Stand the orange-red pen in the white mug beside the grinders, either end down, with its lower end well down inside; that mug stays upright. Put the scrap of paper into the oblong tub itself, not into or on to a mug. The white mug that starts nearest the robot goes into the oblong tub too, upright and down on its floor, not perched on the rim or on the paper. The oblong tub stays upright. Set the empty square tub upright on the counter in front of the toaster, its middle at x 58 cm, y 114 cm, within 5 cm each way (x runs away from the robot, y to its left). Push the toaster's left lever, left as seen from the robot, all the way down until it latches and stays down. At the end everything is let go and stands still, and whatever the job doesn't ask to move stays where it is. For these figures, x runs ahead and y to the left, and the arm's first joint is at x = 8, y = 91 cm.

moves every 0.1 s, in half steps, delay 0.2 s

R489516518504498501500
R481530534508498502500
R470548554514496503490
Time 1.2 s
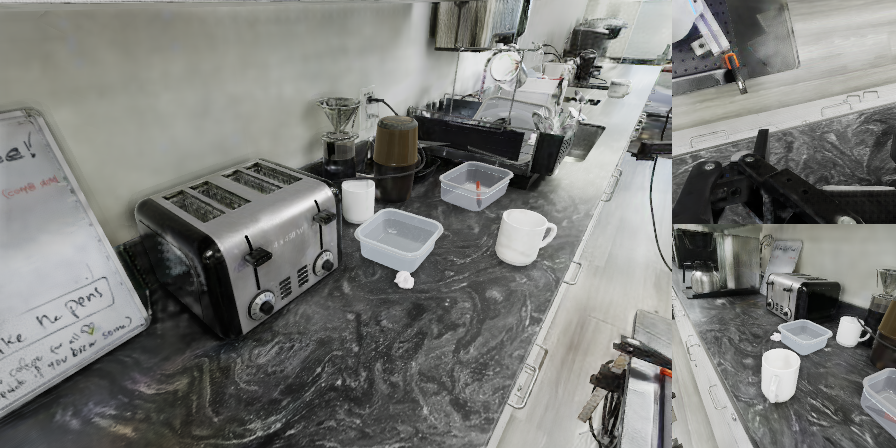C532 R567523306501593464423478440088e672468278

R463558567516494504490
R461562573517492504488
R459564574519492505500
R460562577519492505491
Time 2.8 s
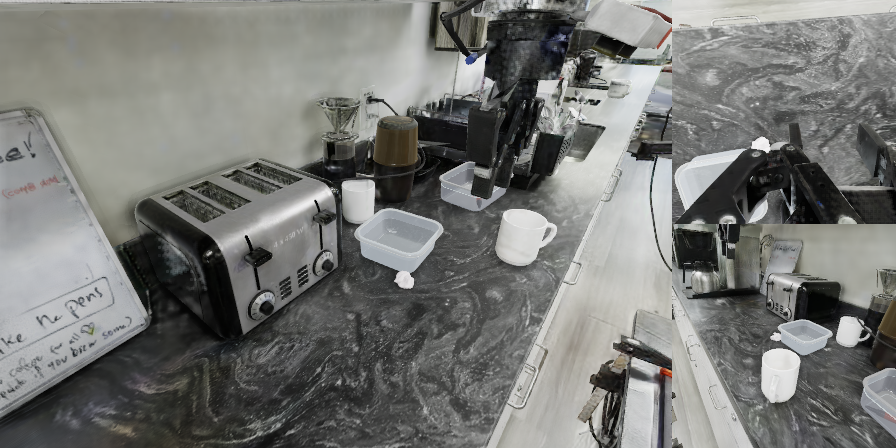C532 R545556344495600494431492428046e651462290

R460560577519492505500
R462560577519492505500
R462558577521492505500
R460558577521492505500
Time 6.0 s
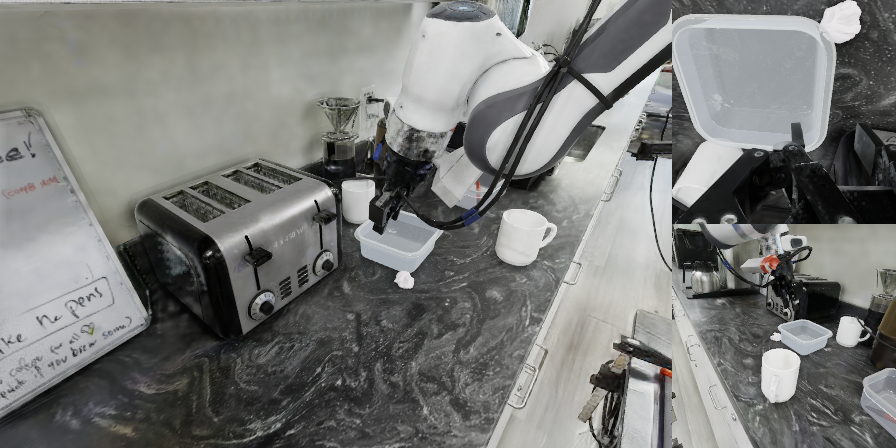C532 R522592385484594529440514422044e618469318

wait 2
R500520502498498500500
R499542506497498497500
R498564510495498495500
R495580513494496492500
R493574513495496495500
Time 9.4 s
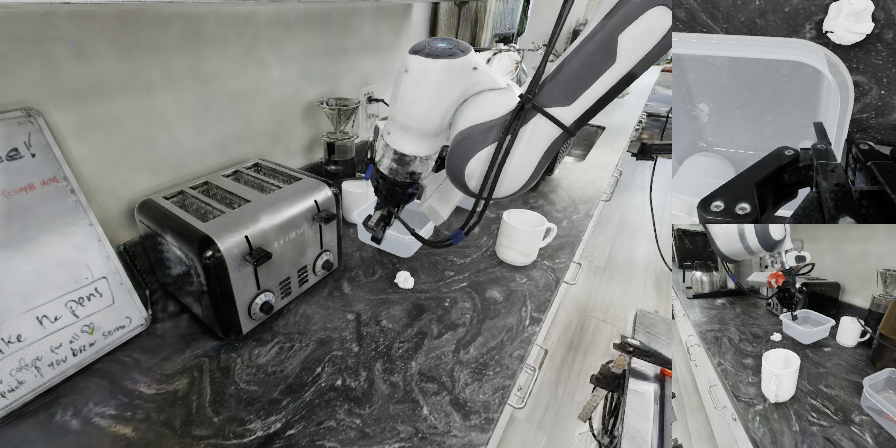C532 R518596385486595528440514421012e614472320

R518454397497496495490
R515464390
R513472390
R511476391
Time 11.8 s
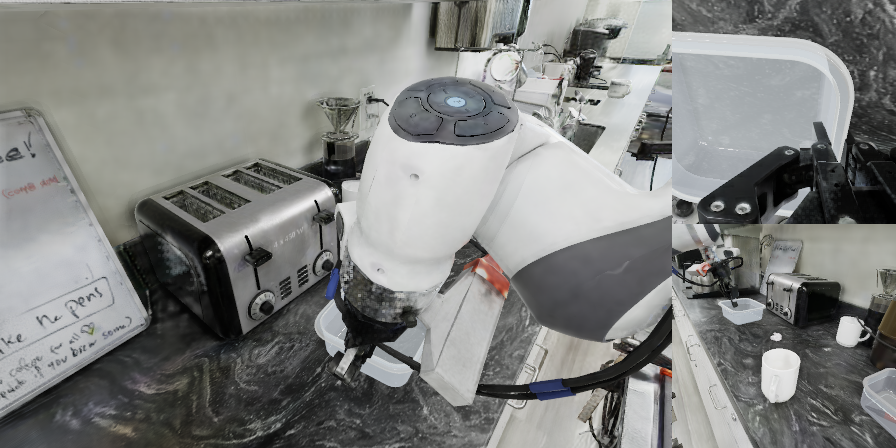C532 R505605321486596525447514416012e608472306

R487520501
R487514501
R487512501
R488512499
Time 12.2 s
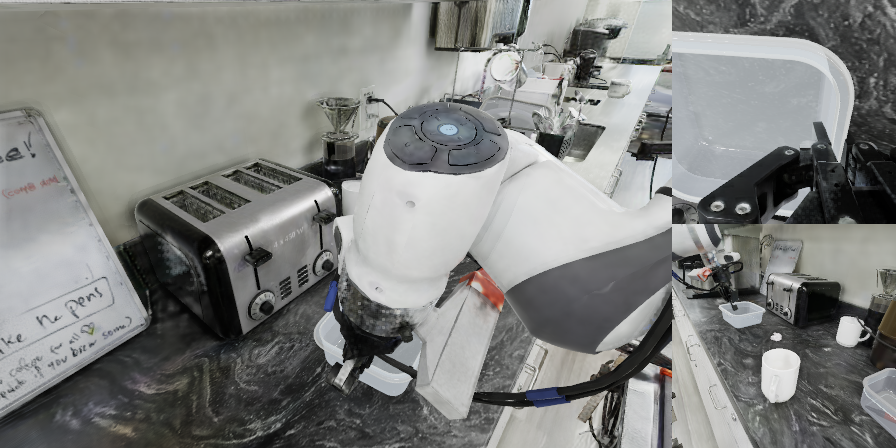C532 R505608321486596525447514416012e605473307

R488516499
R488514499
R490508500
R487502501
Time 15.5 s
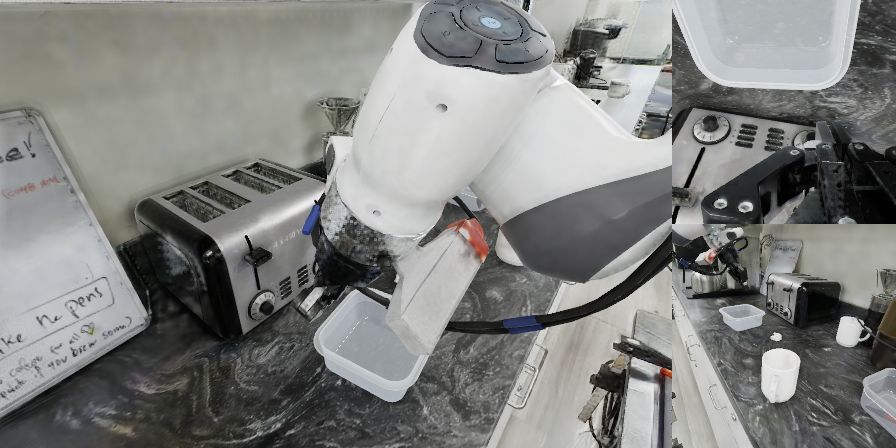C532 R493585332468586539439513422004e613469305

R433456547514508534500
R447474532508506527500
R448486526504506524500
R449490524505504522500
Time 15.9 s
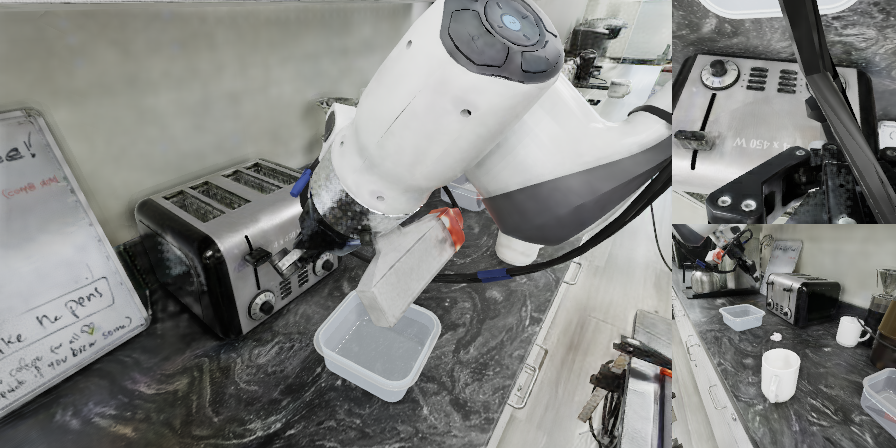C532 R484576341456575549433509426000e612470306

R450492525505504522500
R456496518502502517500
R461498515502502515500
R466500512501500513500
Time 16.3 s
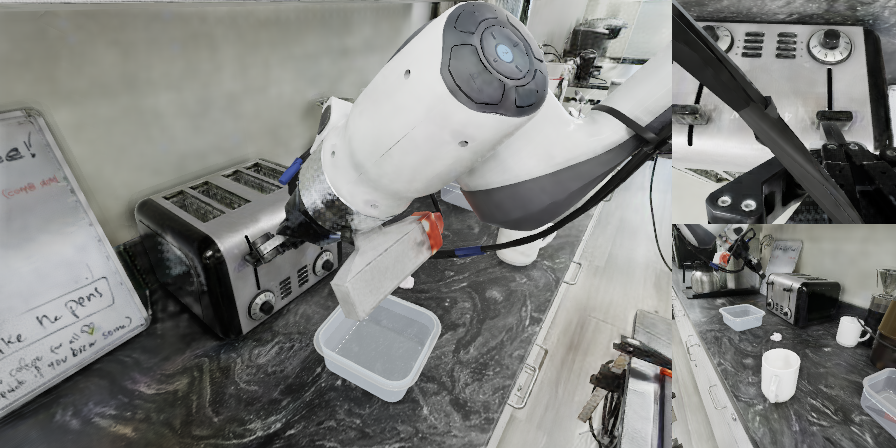C532 R479574345451569553430505428000e609471307

R468500511501500513500
R473502510501500511500
R475502508500500510500
R475502508500500508500
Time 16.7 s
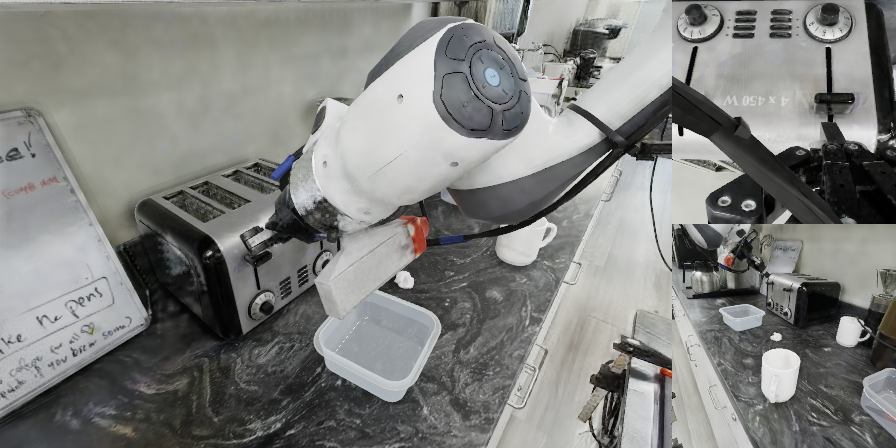C532 R476573347448565555430503429000e607472307

R475502508502500509500
R480504505500500506500
R487506503
R492508500
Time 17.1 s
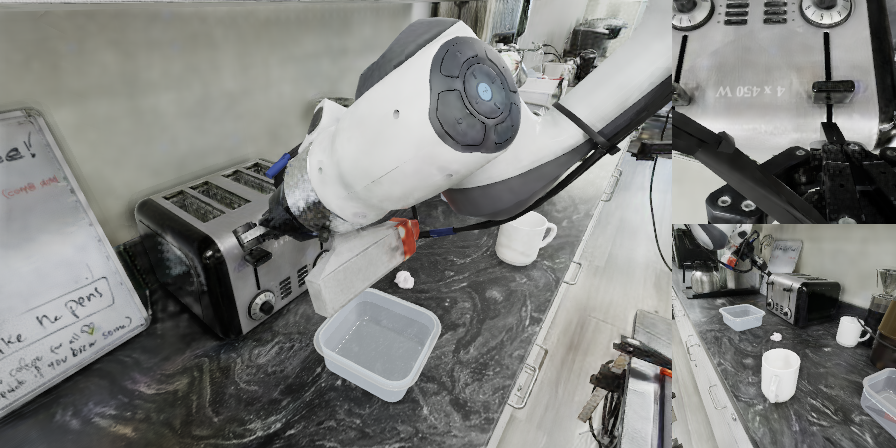C532 R473572349445562556429501429000e606473307

R494506499
R494506499
R496506499
R496506499
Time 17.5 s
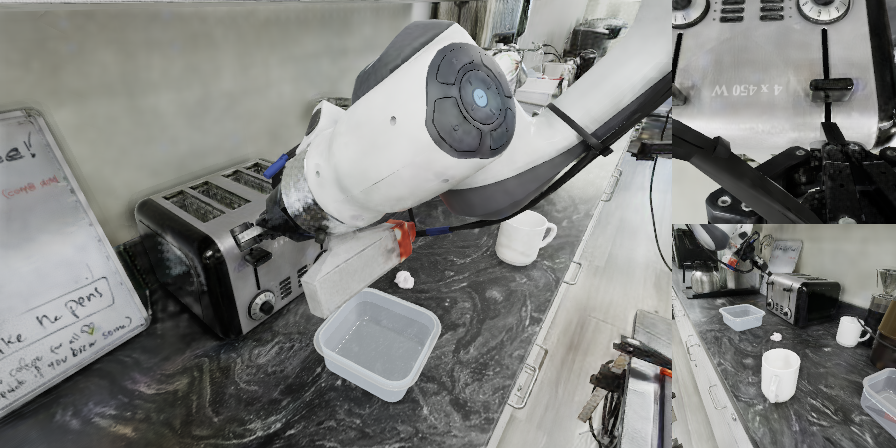C532 R472572349445562556429501430000e605473308

R496506499
R498504500
hold
hold
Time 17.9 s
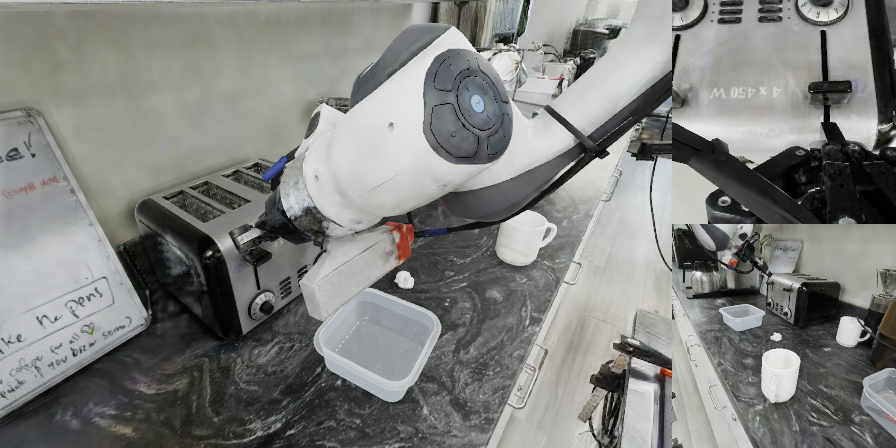C532 R472573349445562556429501430000e604474308

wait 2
R498516501500502500500
R495532503
R495548503500504500500
R495558505
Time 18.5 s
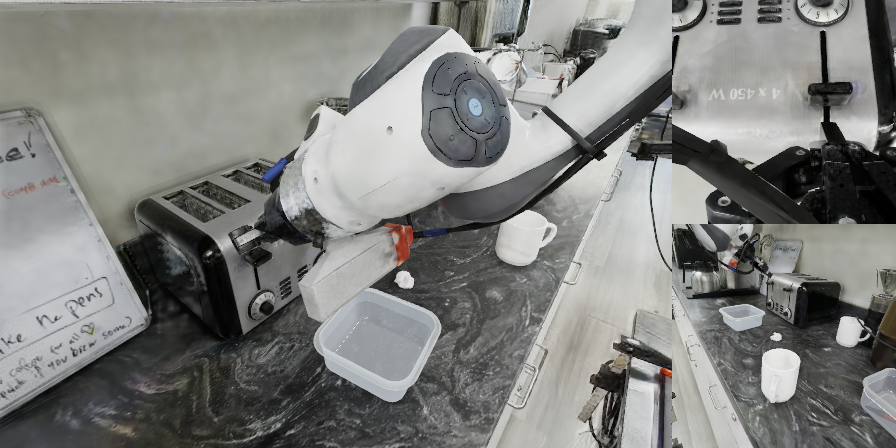C532 R472575349445562556429500430000e603475308

R495562505
R495562505
R499568504
R501572502
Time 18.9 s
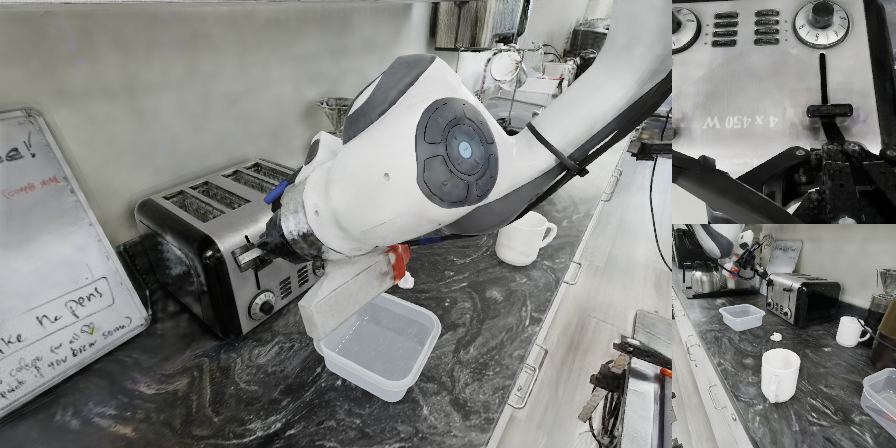C532 R471581349444561556429500430000e600477309

R501560502
R501554502
R501550502
R501540502
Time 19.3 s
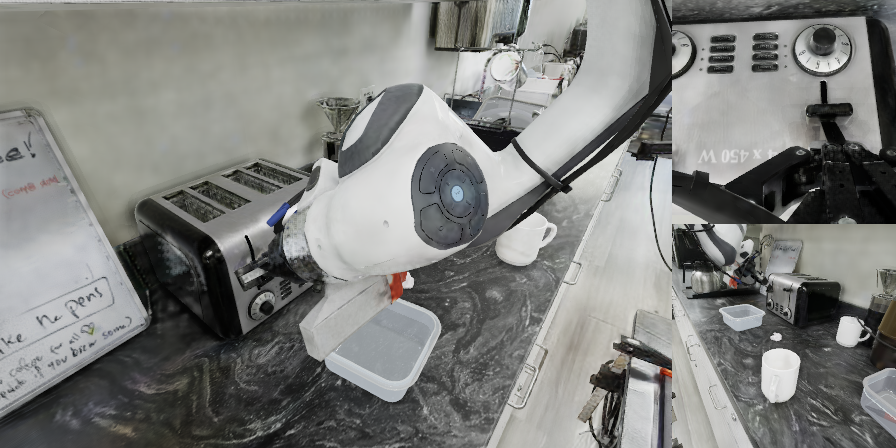C532 R471588349445561556429500430000e597479309

R501538502
R501536502
R503530503
R503532503
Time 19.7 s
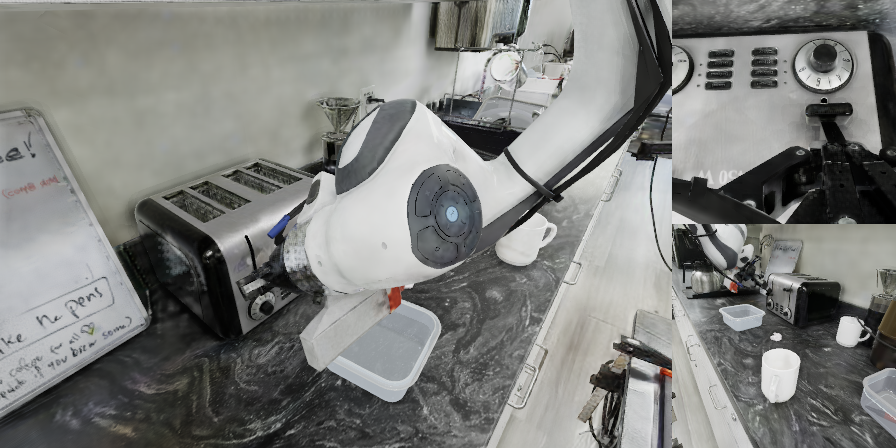C532 R471592349445561556429500430000e595481310

R504534501
R504532501
R504534501
R504536501
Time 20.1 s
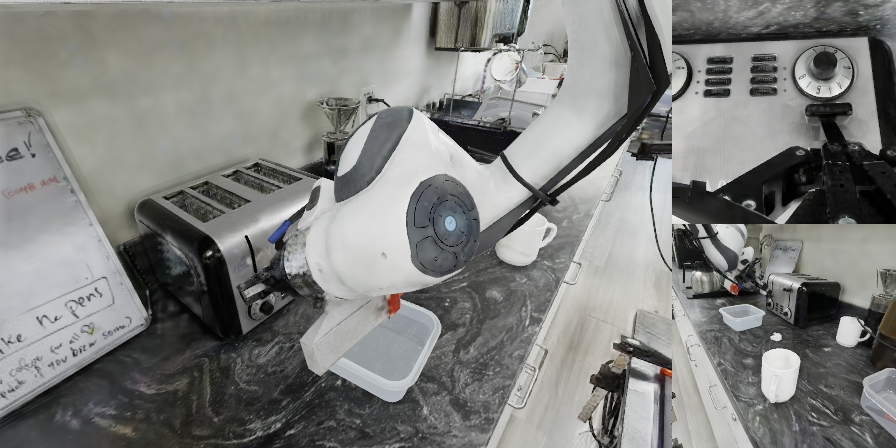C532 R471593349445561556429500430000e594481310

R504532501
R504528501
R504526501
R506526501
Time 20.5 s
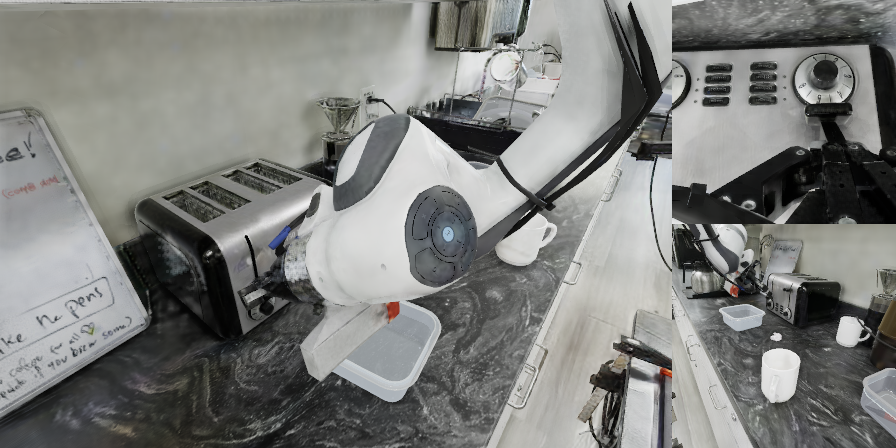C532 R471595349444561556429500430000e593482310

R506526501
R506524501
R506524501
R506524501
R506524501
R519510488
R533494477
R557482477497504497500
R582468479495508497500
R603468501491512496514
R614472522489516495505
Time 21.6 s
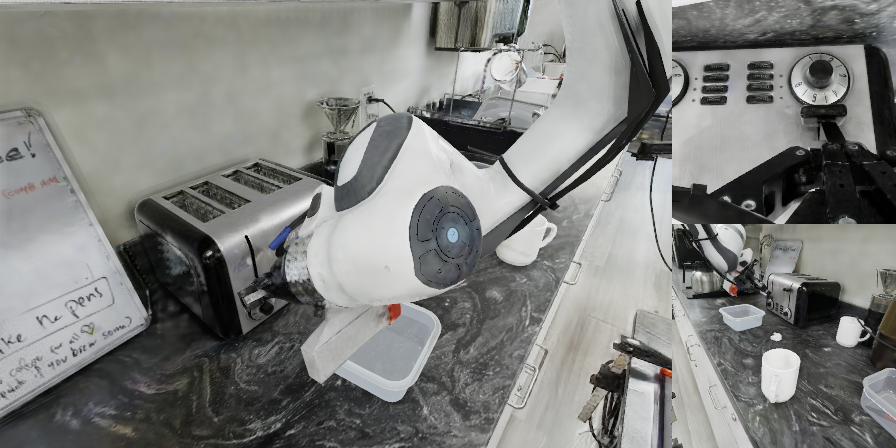C532 R473593347445562556428499430001e596480309

R612478545486518497505
R609482558484518496500
R606488564483518496505
R602490563483518496500
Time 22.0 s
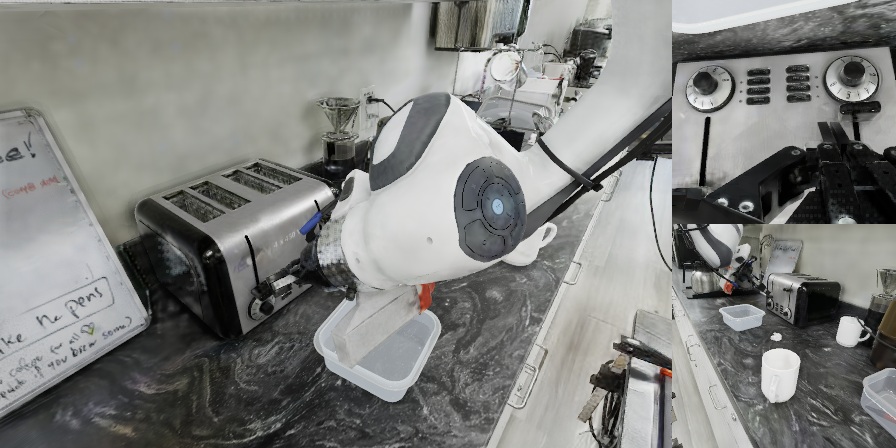C532 R485591354449565557424497436008e603475310

R599490558484518496506
R595490555484516496500
R594490554484516496505
R594490554484516496500
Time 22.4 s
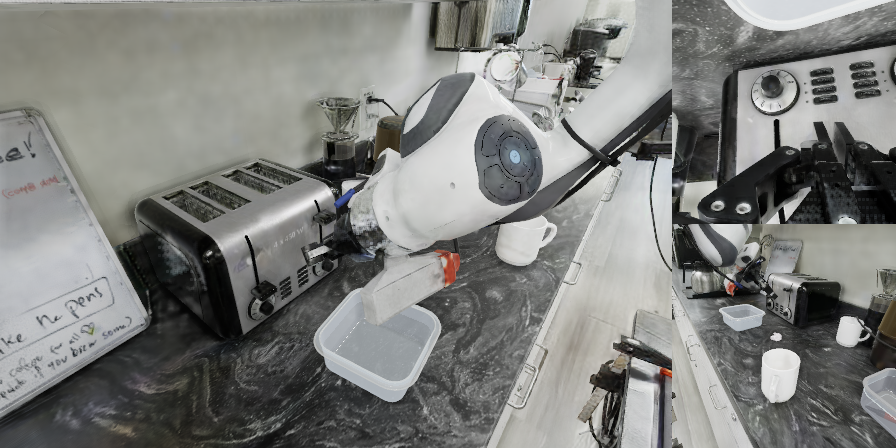C532 R495591364454568557419493442014e607473312

R593490556484514496505
R591490556484514496500
R591492556486514497506
R590492553486514497500
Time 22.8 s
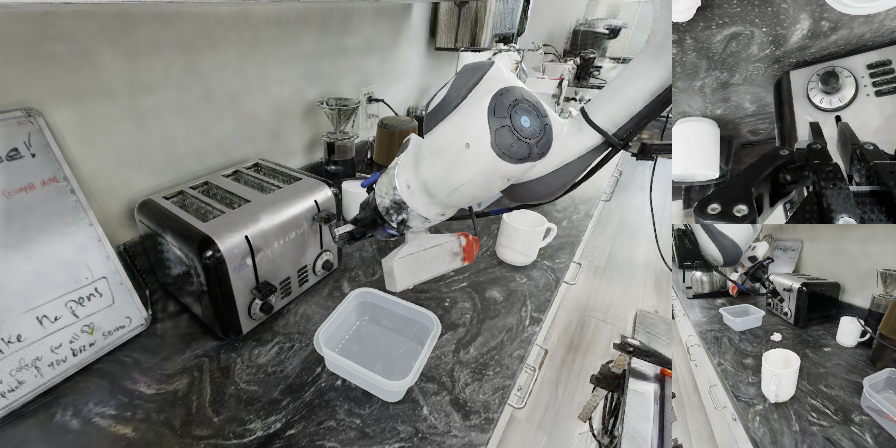C532 R507591375459573555414489450019e612471314

R588492553486514497507
R586492553486514497500
R586492553486512497500
R586494553486512499500
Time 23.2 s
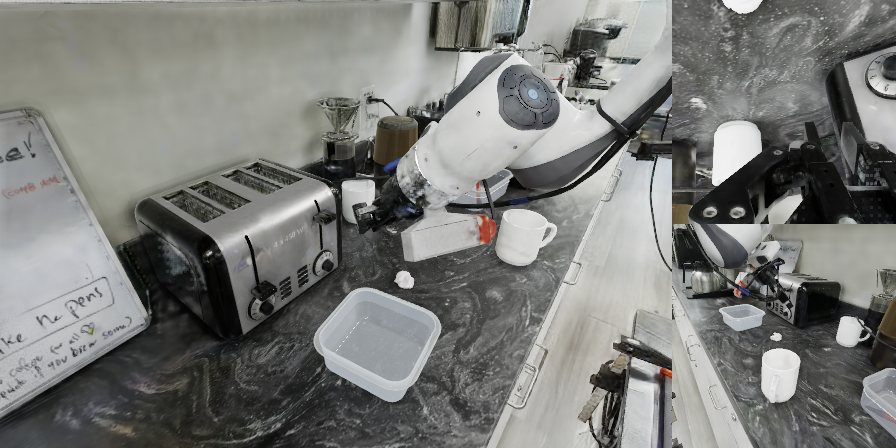C532 R516591384463576554411488457027e615470317

R586496553486512499500
R583496554486514499500
R581496553486512499500
R579496553486512499500
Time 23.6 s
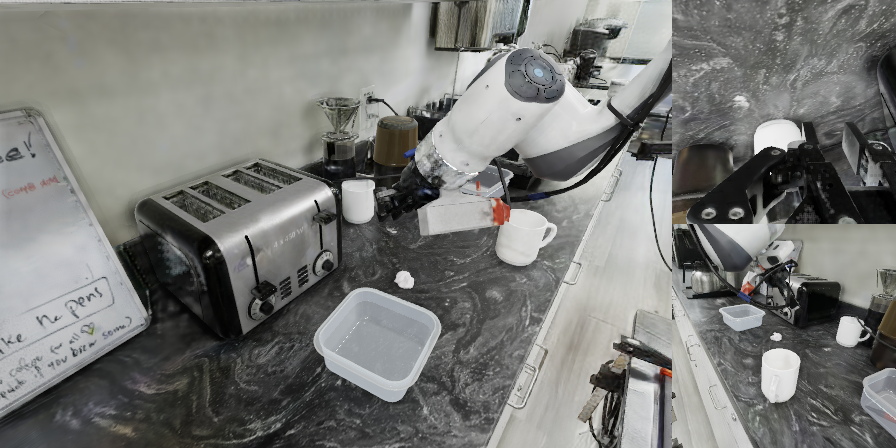C532 R527592396468579552408485465027e618470320

R579498553488512499500
R579498553487512501500
R579500553487512501500
R578504552487512501500
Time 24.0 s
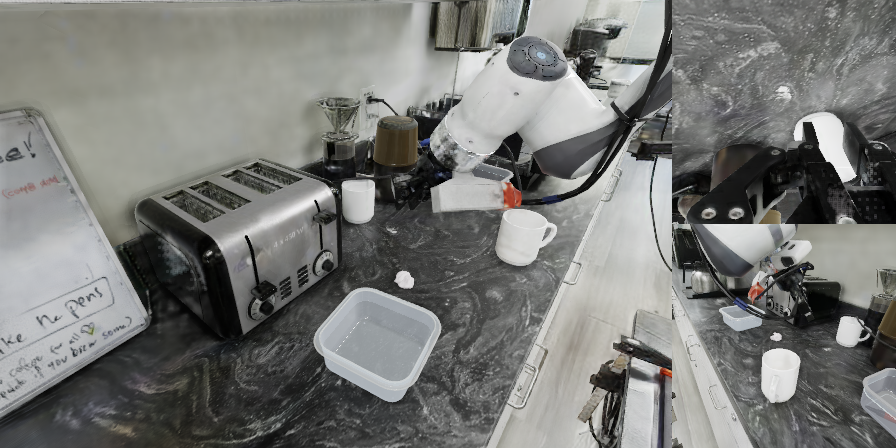C532 R537592407471582549405484472027e621470322

R578506552488512499500
R574508552486512499500
R570510549485510500500
R568512548485510500500
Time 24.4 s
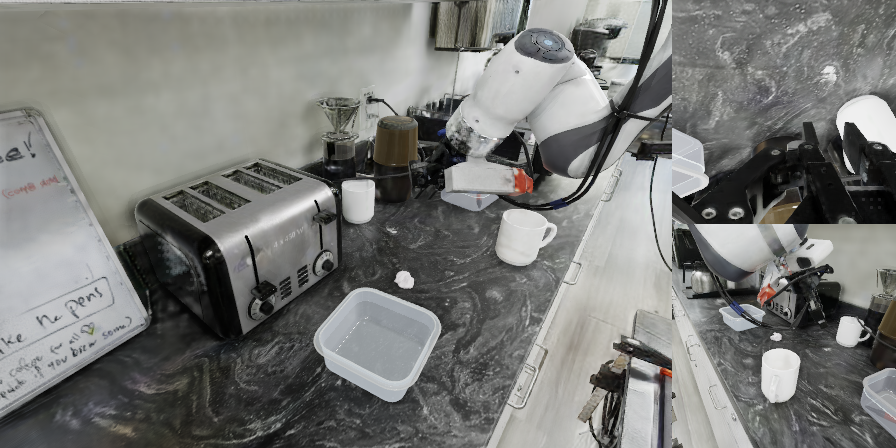C532 R546592416475584548404482480027e623470325

R570516551485510500500
R570516551486510499500
R571518553484512498500
R569516554484512498500
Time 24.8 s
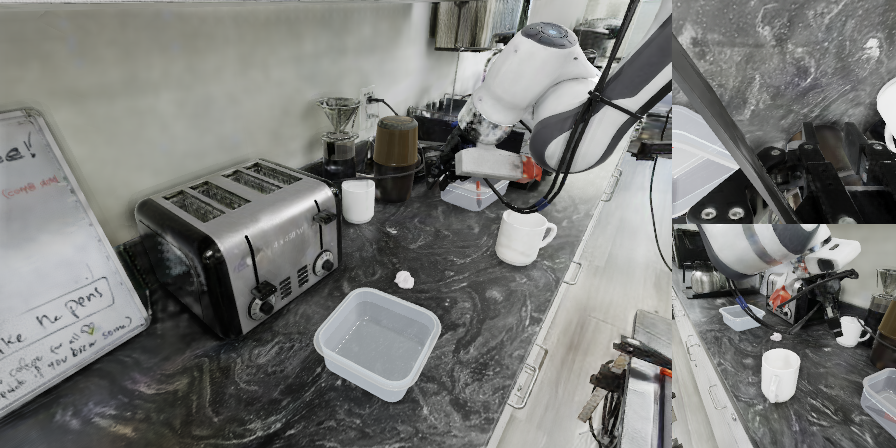C532 R556592426476586544403480487027e627470329

R566516558484512498500
R563514559484512498500
R562516559482512498500
R560516558482512498500
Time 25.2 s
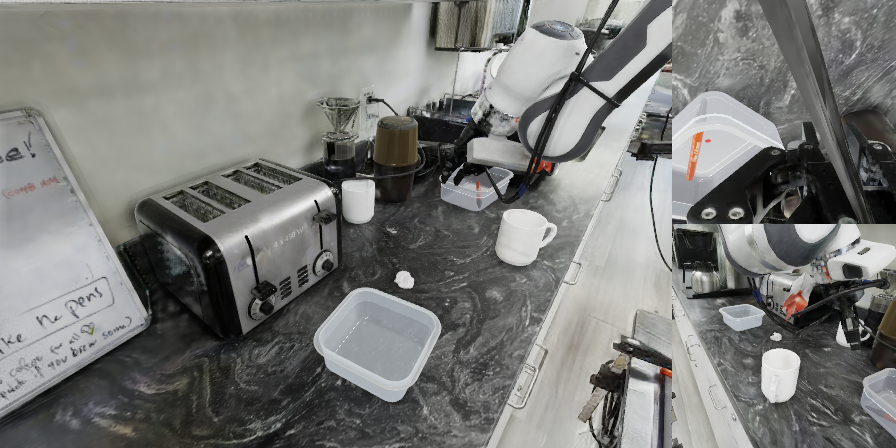C532 R567593436479589541402479496027e630472333

R558516558482512498500
R556516557480510499500
R555516559480510499500
R553514559479510501500
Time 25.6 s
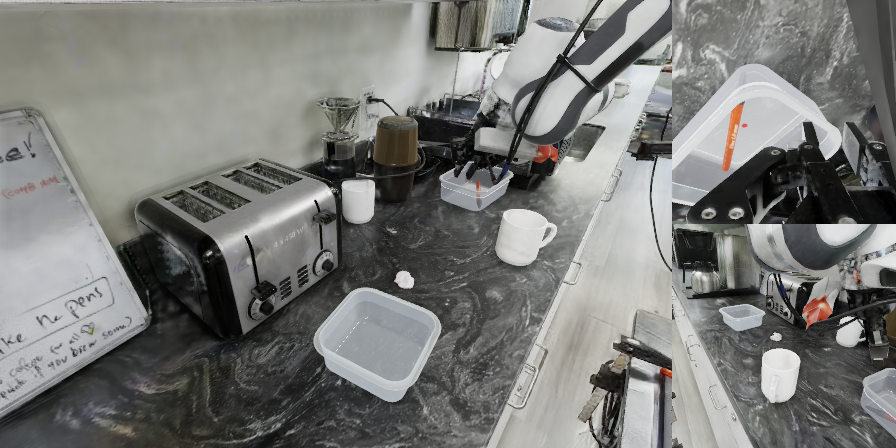C532 R577595446483591537402480505027e633474338

R553514561481512501500
R549514558481512503500
R531512539483508502500
R527512534483506502500
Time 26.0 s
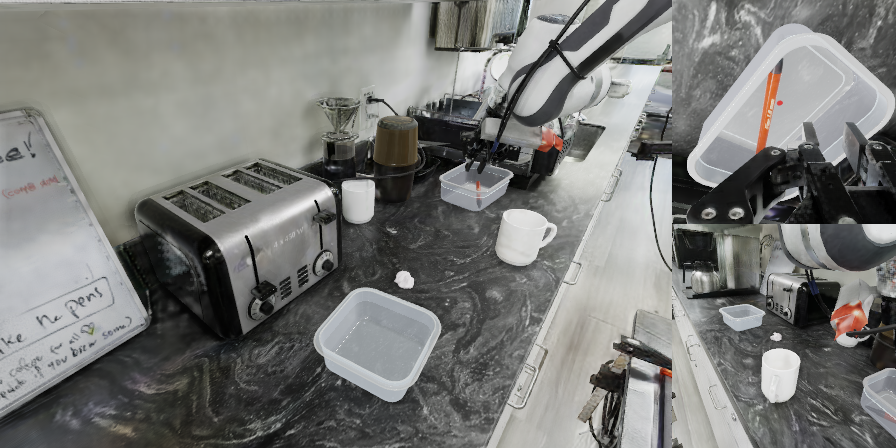C532 R587596456487594533403481514027e635477343

R522512526484504504500
R521510524484504504500
R520508519487504503500
R516508517487502503500
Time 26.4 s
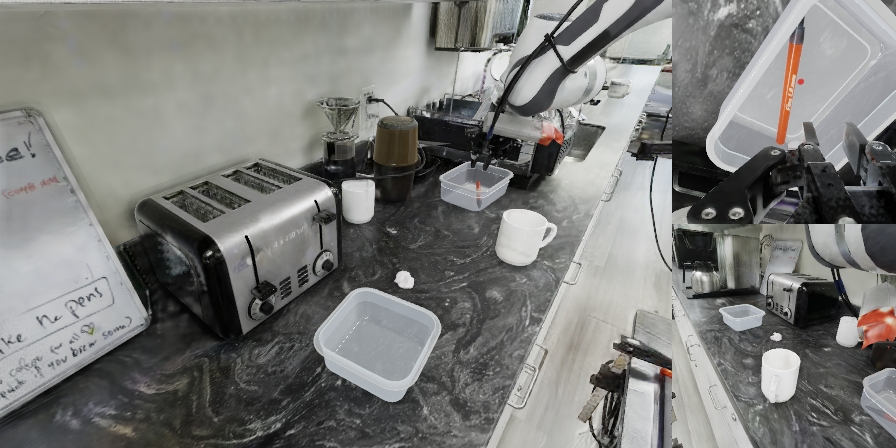C532 R592597463488595529404482519027e636480348

R512506511487502503500
R511506507489500503500
R511506505489500503500
R512506503489500503500
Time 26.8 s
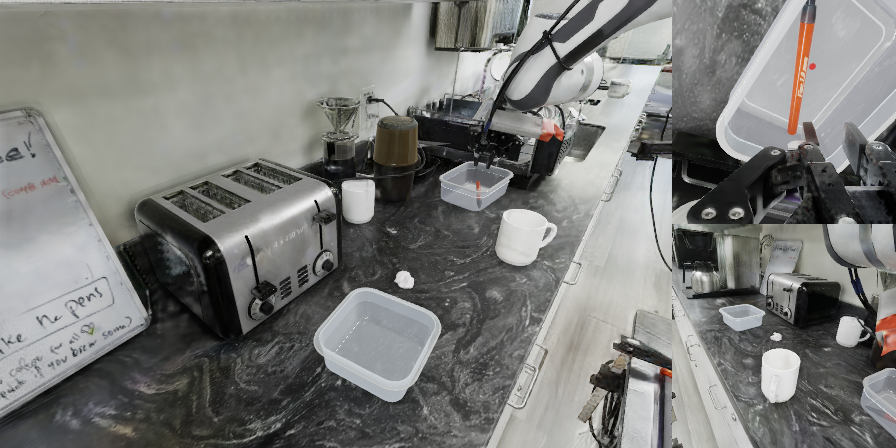C532 R595597467489596527404483522027e637482350

R512506503489500503500
R508504502489500503500
R505504497491500504500
R500504494491498504500
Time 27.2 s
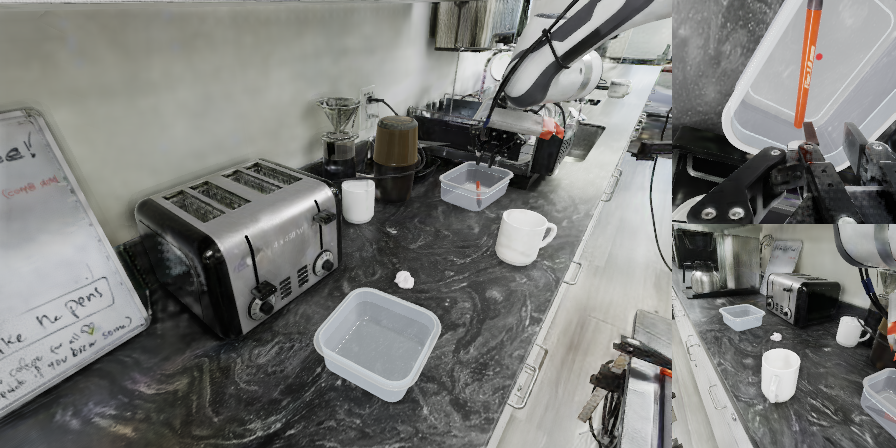C532 R597598469489596526404483523027e638483352

R499504489491498504500
R497504487491498504500
R497502487491498504500
R497502487493498504500
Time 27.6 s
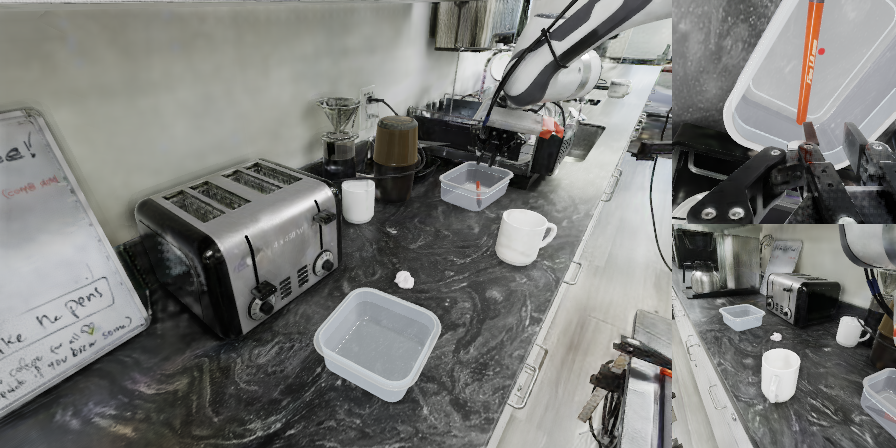C532 R597598469489596526404483524027e638484352

R499500489493498502500
R498500491
R497500495
R495498497
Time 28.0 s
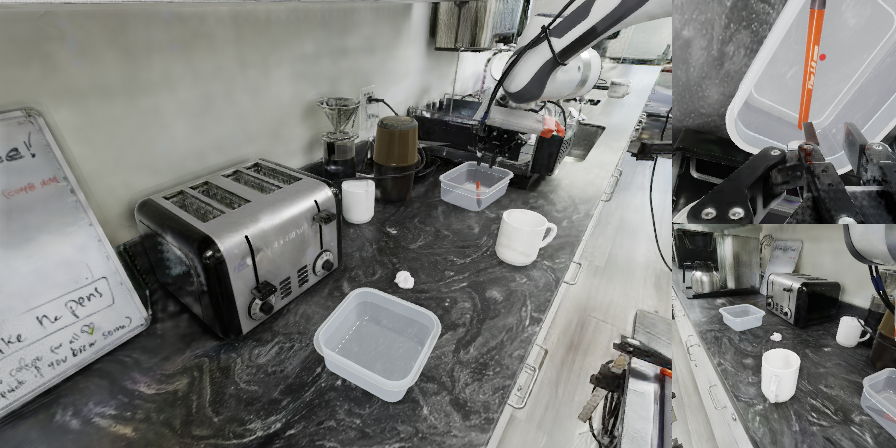C532 R597598468488597522404483524027e638484352

hold
hold
hold
hold
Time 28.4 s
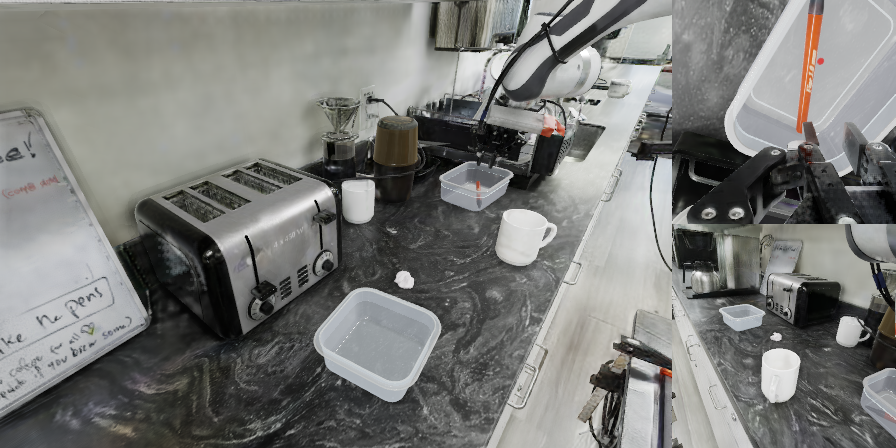C532 R597598468488597522404482523027e638484353

hold
R499522496491502494500
R498542491481506485500
R494564492474508479500
R492578500473512475500
R494578509481510477500
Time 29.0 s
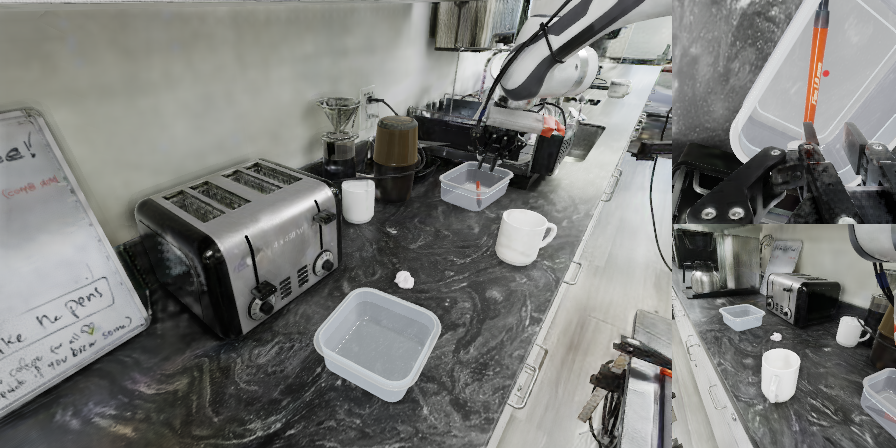C532 R597602464491599513404488526027e637486355

R498574516490508481500
R505558520497506487500
R510542519501504488500
R512530517502504490500
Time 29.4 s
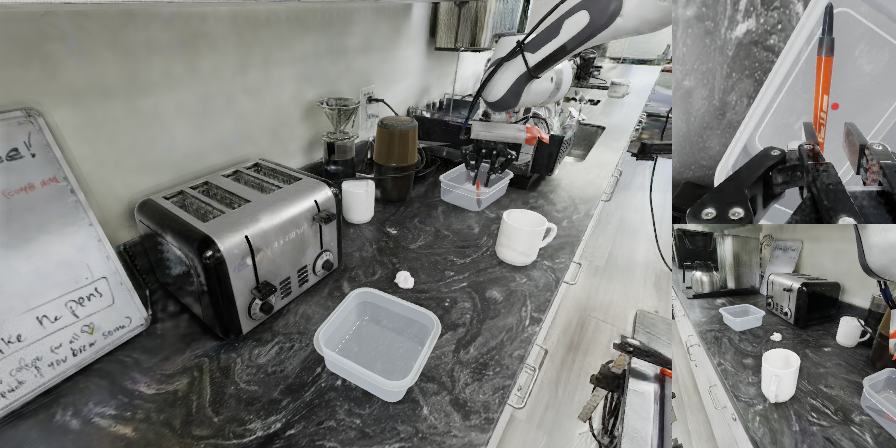C532 R594612463497600503404496529027e633493360

R511522515504502491500
R509514513504502491500
R508510510504502491500
R508506510506502491500
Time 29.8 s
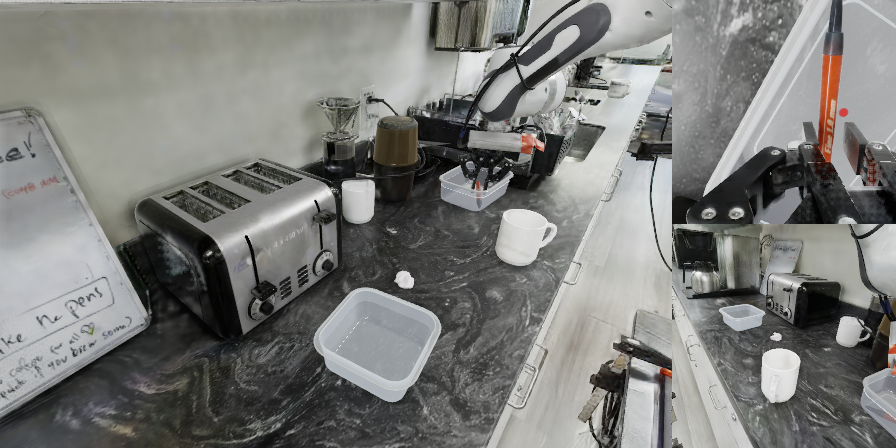C532 R595616464497600502404497529027e633496362

R508504510506502491500
R508502510506502491500
R508502510506502491500
R504502509506502493473
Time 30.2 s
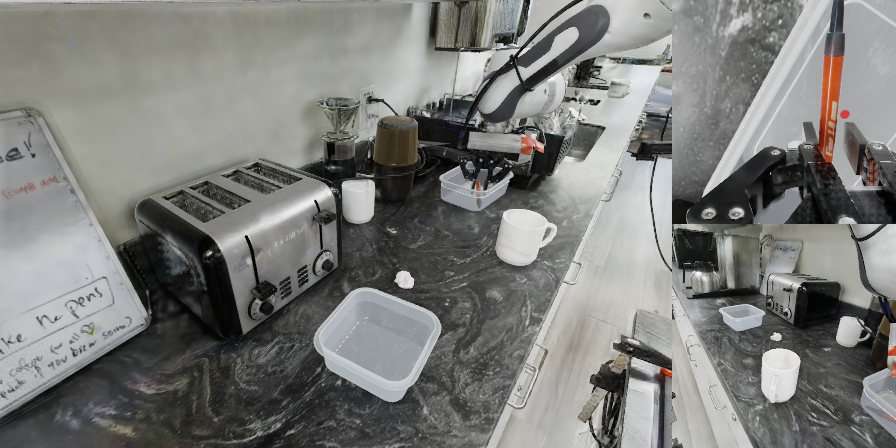C532 R596617464499600502404498529027e632496362

R502502509505502495473
R500502506503500497477
R501502504502500499486
R501502502500500500487
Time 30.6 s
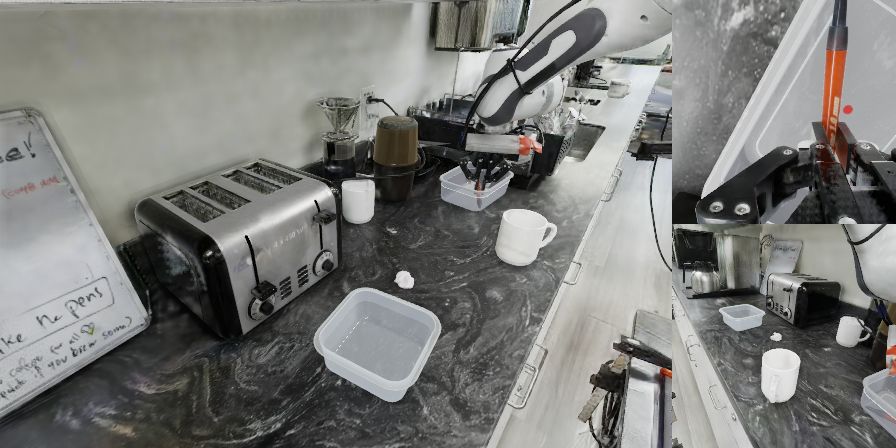C532 R596617465502600505405500530013e631496362

R501502502500500502487
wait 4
R491484494
R483466487
R481438485504500507490
R478412482508500510490
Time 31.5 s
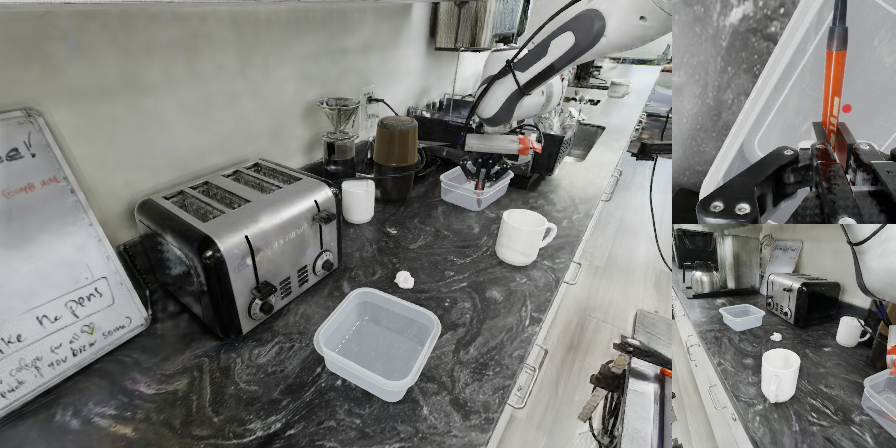C532 R596616466502600505405500530013e631496362

R483392479512500517490
R489384470515500524490
R488386456517496523490
R486392443520492519490
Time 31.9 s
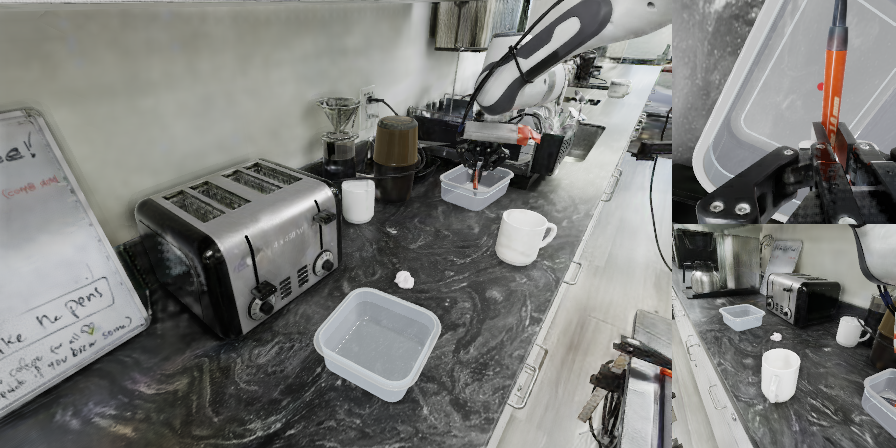C532 R592606469496599512405492531013e632491358

R471404427522488512490
R459414416521484505490
R451424407520482501490
R449428407522482495490
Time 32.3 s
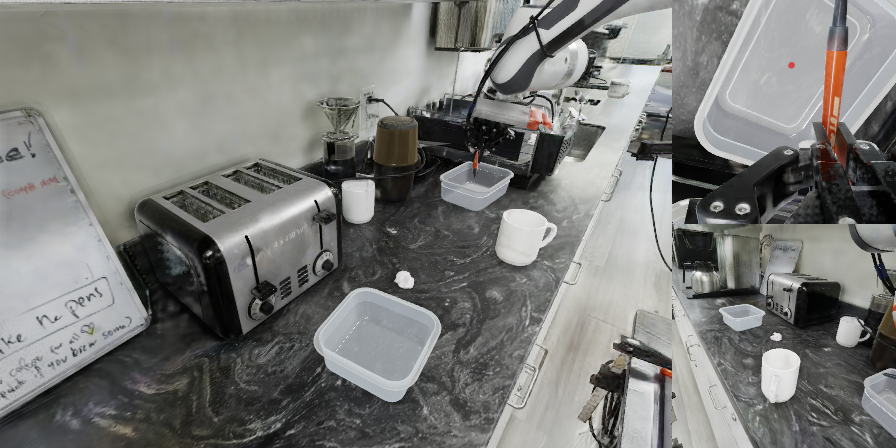C532 R588592467488596524405481526013e634482350

R448432411522480493490
R448436413525482492490
R449440417525484490490
R450442421525484490490
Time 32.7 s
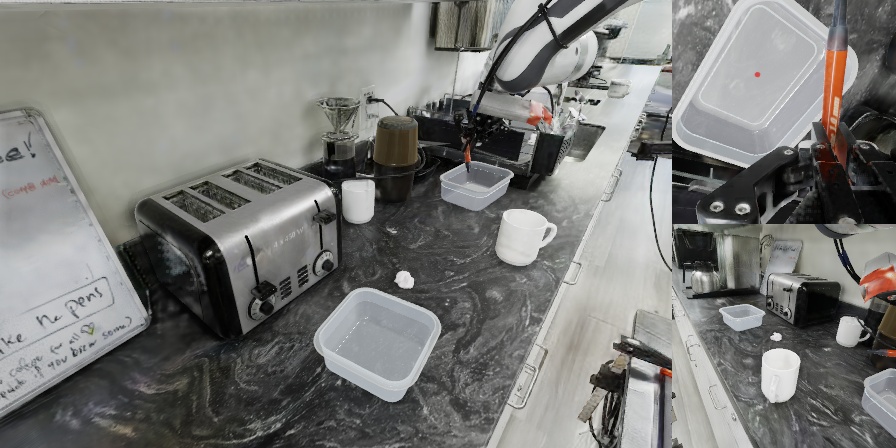C532 R578583459486593534403480514013e633475340

R447446425525484490490
R446448429527484492490
R443454432527484492490
R440458433527484492490
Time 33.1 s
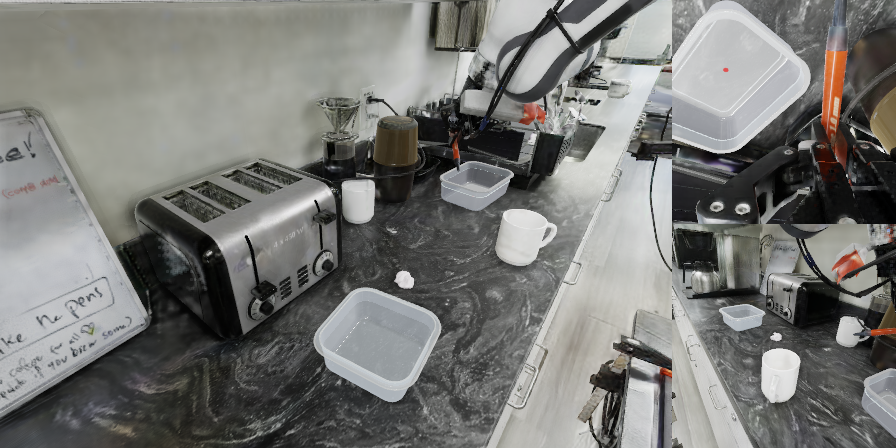C532 R566575451486587546401484501013e630471332

R437464439525484492490
R434466442525484492490
R431470448524484494490
R429472453524484494490
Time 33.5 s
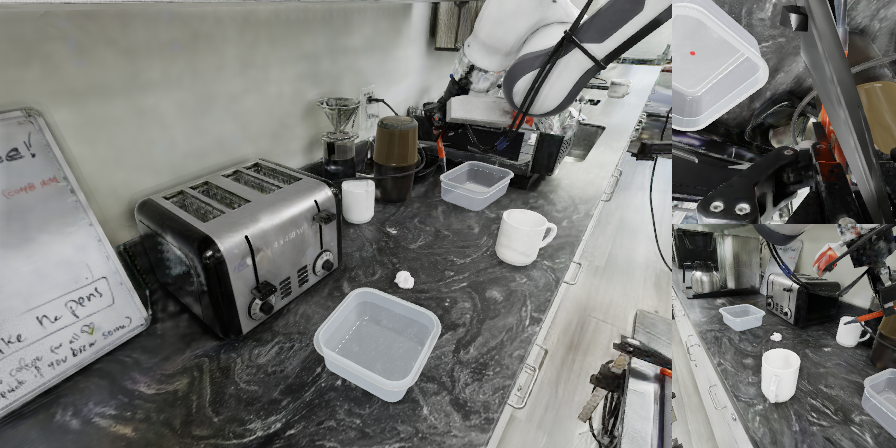C532 R555572445485582555401488491013e628470329

R425474461526484494490
R421474468526484494490
R418480475526484494490
R416486481524484494490
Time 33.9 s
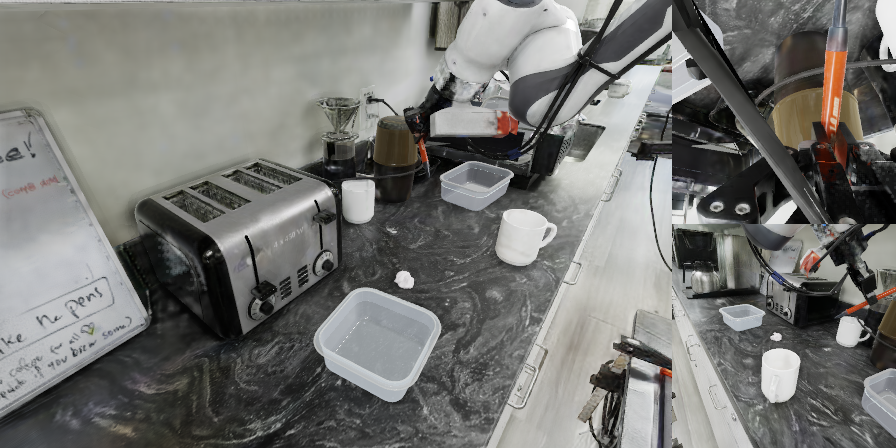C532 R541569438481574565402494479013e625470327

R414494489525486492490
R415498493525486492490
R436498498518492494490
R444498502518492494490
